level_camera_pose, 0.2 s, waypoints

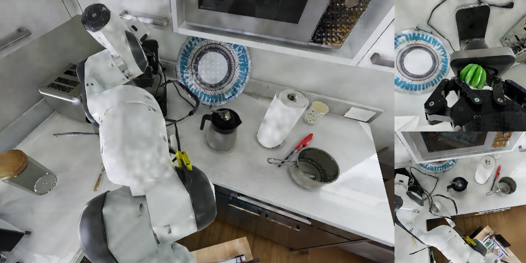R -227 446 680, 1 76 65, -100 0 2, 64. Camera 815, 0 81 59, 100 0 0
R443611420501576565400500502064

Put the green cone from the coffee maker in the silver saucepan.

R444612419501577564400500502023
